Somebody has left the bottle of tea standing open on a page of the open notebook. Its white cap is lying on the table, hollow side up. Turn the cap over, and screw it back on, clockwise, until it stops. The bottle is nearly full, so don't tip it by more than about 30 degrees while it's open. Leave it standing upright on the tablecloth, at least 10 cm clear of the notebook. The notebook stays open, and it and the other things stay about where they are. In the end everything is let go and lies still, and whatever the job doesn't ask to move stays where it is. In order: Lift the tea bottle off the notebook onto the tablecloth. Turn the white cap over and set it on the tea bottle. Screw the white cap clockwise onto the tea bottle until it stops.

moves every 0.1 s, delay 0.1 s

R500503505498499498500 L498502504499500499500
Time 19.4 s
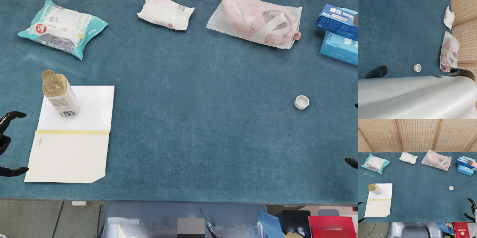C565 R589660314456568559500435576105e620605237 L415667312560569540502449586103e383600246

R500507510497499497500 L496503508498500497500
R499513520494497494490 L492506517495500495500
R499518527491496491491 L489509524493500494500
R499511520494497494500 L492506518496500497500
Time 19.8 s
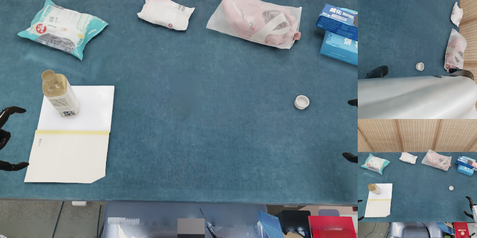C565 R589664319460575553493440580100e620604242 L413669316565567536498454589103e383599249

R498512519494497494493 L492507518496500496500
R499518525492497492493 L490509522493499493500
R498516527492496492500 L489509524494499495500
R498517526491496492493 L490508523494500495500
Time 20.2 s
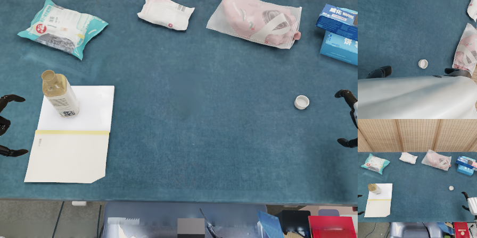C565 R589671329466584542484451585090e620600251 L410672325570564531493462592103e383598255

R500519529491496490493 L489510525493500493500
R499517526492496491500 L490508524494500494500
R499517527492496492493 L490509524494500495500
R500519529491496491493 L491511525493500493500
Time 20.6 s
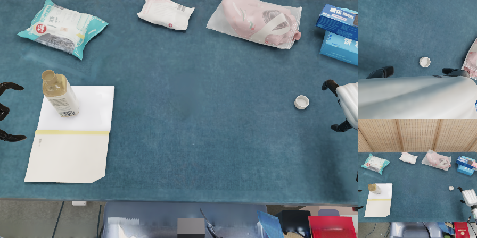C565 R589678339475592529474464590082e619597261 L406676334576559526489472595103e384598262

R500516527492496491500 L491510522494500494500
R500517526492496491493 L491511522494500495500
R500519529491496490493 L490512524493500494500
R498517527491497492500 L492510522493501495500
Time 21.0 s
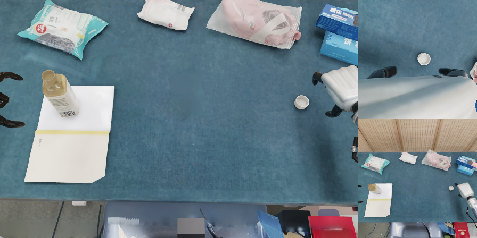C565 R589686350486598516465480592071e614594272 L402679344582553522486482597103e387601268

R498519524492497493495 L495512520494501495500
R499521521493497493495 L496513519494500494500
R499521517494497494500 L498513516494500495500
R500512510496498496500 L500508509497501499500
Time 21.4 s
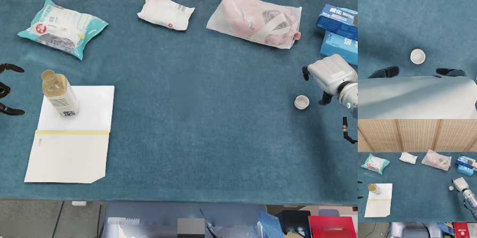C565 R589694360496600505460494592064e609595281 L399683352587546518484493598103e390606274

R500511505498499498500 L503508505498501499500
R500513504499500498500 L505508504498500498500
R499515502 L505509504498501498500
R499511503498499499500 L504507504498501498500
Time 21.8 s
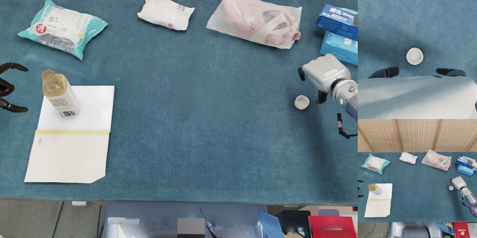C565 R589699363499600502459498591064e606599284 L400686355588544516484497599103e392610277

R500509502 L504506503498501499500
R500506502 L504504502
R499507500 L503504501
R500508500 L504505500499500500500
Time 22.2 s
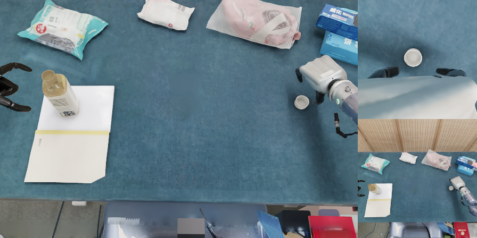C565 R589702364500600501458499591064e604601285 L401688356589543514485499599103e394612278

R500508499 L504505501
R501507499 L504503501499500499500
R501504499 L503501501
R501502499
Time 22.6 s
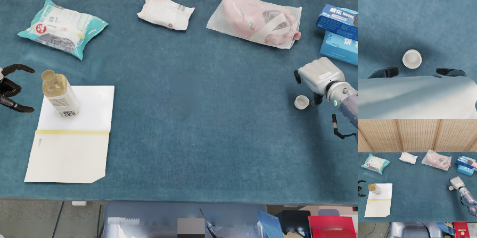C565 R589704364500600501458499591064e604603286 L402689356589542514485500599103e394613278

R500502499
R500502499
R500502499
hold
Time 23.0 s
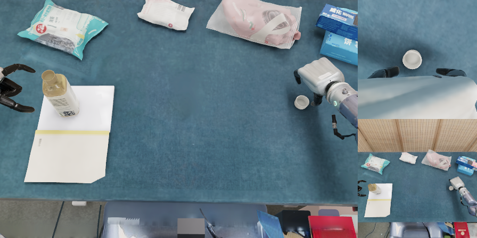C565 R589704364500600500458500591064e604604286 L402689356590542514485500599103e394612278

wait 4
R499503497 L506501499
R498506494 L512502498
R497510493 L519501500500499498492
R497511494 L520501501500499499492
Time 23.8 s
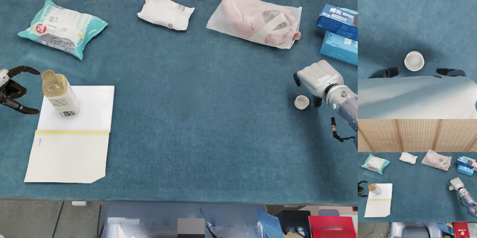C565 R588706362500600500458500591064e604605285 L406690355589543513485500599102e394611278

R499510496 L519501501
R500505499 L512499502
R500504500 L509499503500499499495
R500504501 L508500503501499499495
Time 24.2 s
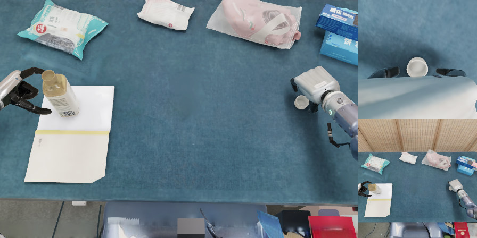C565 R588710361500600500458500591064e603608285 L413691355589543514485501599095e393609279

R500504500 L509501502
R500503501 L508501501
R501503501 L508501501
R500502500 L506501502
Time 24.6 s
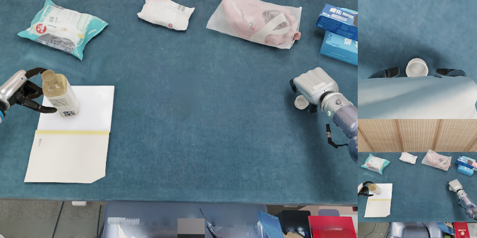C565 R588711361500600500458500591064e603610285 L416692356590542514484500599091e393609279

R500503500 L506500502
R500503501 L507501502
R500502500 L505500502
R501501500500500500460 L502500501500500499460
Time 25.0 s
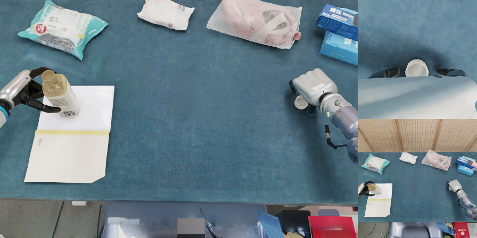C565 R588713361500600500458500591064e602611285 L418692356590542514484500599091e394608280

R500500500500500500460 L501500500500500500460
R500500501500500499468 L501500500500500500460
R500500500500500500469 L501500500500500500460
R498500500500500500469 L500500500500500500460
